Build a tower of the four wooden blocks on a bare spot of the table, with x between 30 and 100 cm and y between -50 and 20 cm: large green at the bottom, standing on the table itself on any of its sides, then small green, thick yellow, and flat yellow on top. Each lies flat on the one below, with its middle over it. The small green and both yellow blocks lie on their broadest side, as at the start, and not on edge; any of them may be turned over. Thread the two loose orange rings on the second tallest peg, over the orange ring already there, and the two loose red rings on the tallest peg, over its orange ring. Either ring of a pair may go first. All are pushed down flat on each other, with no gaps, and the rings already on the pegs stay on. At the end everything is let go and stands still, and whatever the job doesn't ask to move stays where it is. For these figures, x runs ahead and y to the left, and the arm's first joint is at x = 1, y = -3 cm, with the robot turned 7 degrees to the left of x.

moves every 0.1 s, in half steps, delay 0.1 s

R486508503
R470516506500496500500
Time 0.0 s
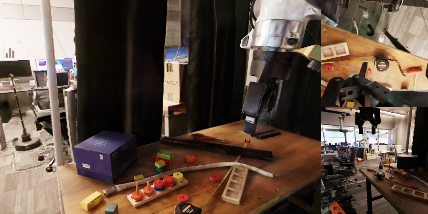C515 R550546356487599497437490423082e647488277

R439532515502492498495
R411546520502488498495
R383564526502482496488
R362574531500476496492
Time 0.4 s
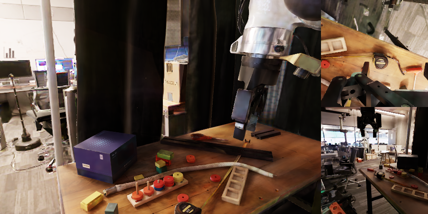C515 R541551358488599499440492420077e641483283

R348580536500470494485
R340578540498466492492
R334578542498464492485
R332578544500462492492
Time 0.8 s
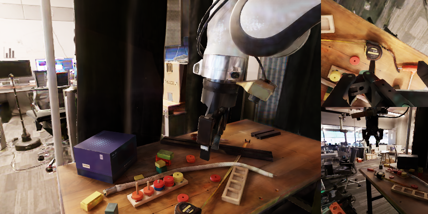C515 R522563362491600499453495412060e625474297

R329580545500462492494
R331580546502462492500
R333580550504462492500
R333580552504462492500
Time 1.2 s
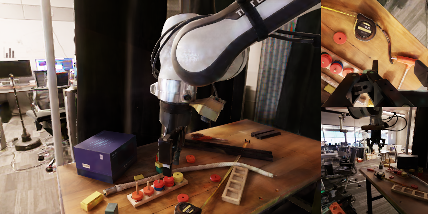C515 R500575366495600498469496405054e603471312

R337578552504464492500
R341578550504466492500
R355572547504472494500
R368566543504476496500
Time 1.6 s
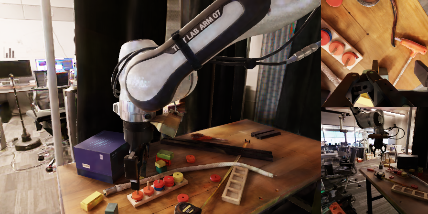C515 R479587371499600498484498401054e582476325

R390556539504482498500
R406548533504486498500
R431536527504490498500
R449528521504492500500
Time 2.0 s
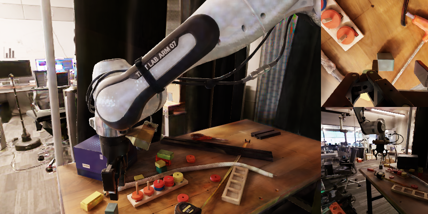C515 R467596375500600498490499401054e569483332

R467516516504494500500
R479504513504494500500
R485498511
R490494509
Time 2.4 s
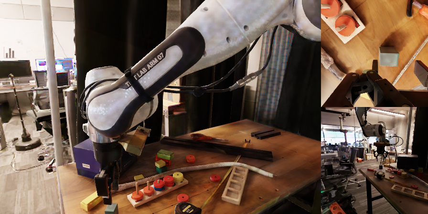C515 R464598376500600499491499400054e565486334

R492494508
R492496508
R494496506
R496498504
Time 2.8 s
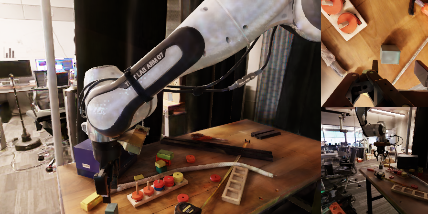C515 R463598376500600500492500400054e565486334

hold
hold
hold
hold
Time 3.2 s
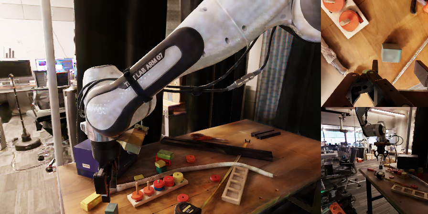C515 R462598377500600500493500400054e565487334

hold
R500516500500504500500
R498532500500506500500
R498554500500508500500
R496570502500510500500
R496572502500510502500
R498566502502508502500
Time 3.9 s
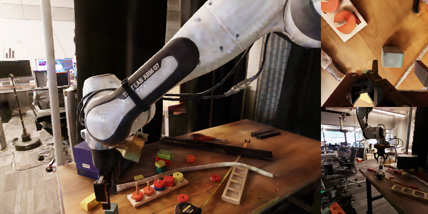C515 R462604376501600499492499400054e563489335

R500548502502506502500
R502530502502506502500
R504514502502506502500
R504504504504506502500
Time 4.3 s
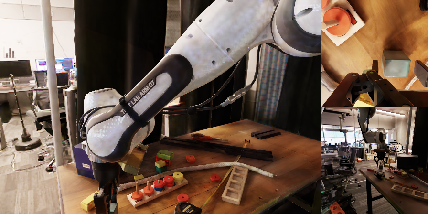C515 R461612376501600499491499400054e560492337

R506500504504506502500
R506500502504506500500
R506500502502506500500
R506500502502506500500
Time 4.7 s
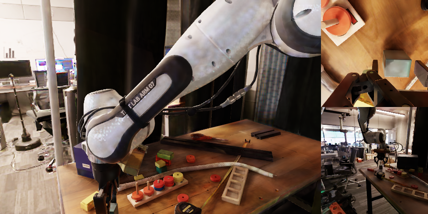C515 R461612376501600499491499400054e559492337

R506500502
R506500500
R506500500
R506498498
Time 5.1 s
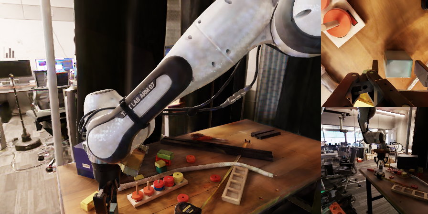C515 R461613377501600500489500401054e559492337

R504498498
R504496498
R504494498
R504494500
R502496500
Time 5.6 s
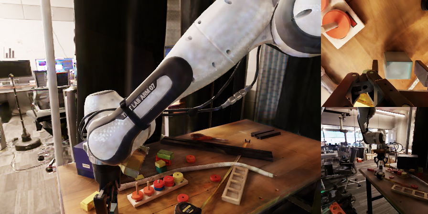C515 R462613377501600500488500401054e559492337

hold
hold
hold
hold
R500500500500500500460
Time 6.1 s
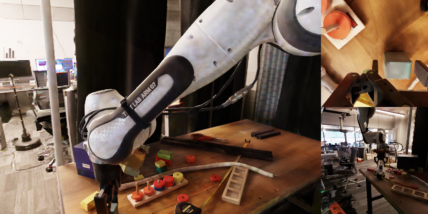C515 R462612377501600500488500401054e560492337

R500500500500500500460
R500500500500500500460
R500500500500500500460
R500500500500500500465
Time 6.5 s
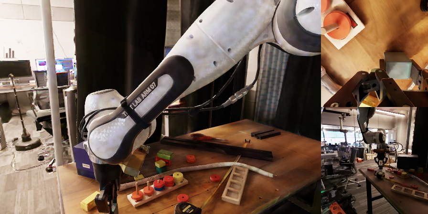C515 R462612377501600500488500401035e560492337

R500500500500500500465
R500500500500500500465
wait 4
R500482500
R500464500
R510432499
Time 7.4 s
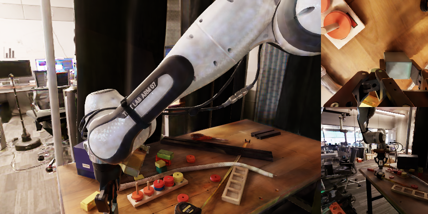C515 R462612377500600500488500401035e560491336

R522406497
R572404494498496498490
R617412492498494498490
R653446490496492498490
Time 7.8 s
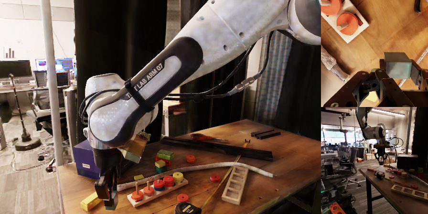C515 R464601378499600502489502401035e566486334

R671474485494492498490
R659504480494492500490
R635524479494492502490
R597540481496494504490
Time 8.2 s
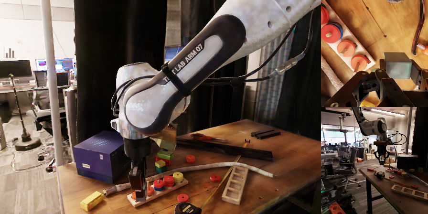C515 R489598378503600502492502400035e580477328

R565550483496494506490
R533546488496496506490
R512538493494496506490
R500520496496498506490
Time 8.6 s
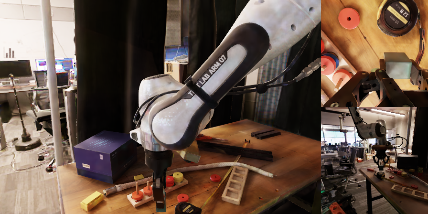C515 R498604376503600502494502400035e584475326

R490508499496498506490
R488504501496500506490
R486500503496500504490
R486500503494500504490
